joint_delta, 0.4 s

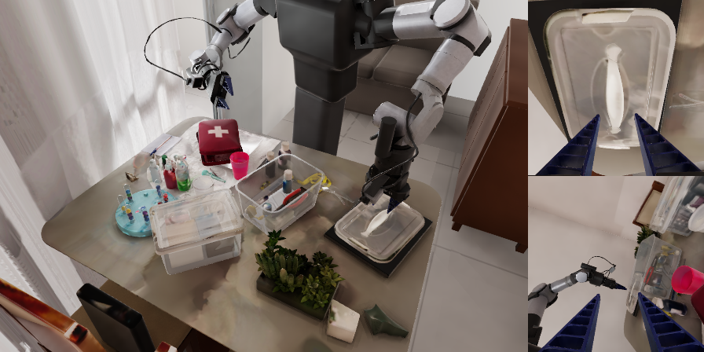R joints -11 -58 27 -103 -157 45 -132, 346 -80 236, 36 93 2, 32 -11 -94, 50. L joints 82 118 47 -101 106 44 79, 244 487 90, 0 1 -100, 5 -100 -1, 46. Camera 990 809 818, -52 -57 -64, -74 67 1

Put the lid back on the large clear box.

R500500500500500500500501 L512497497512521491531501
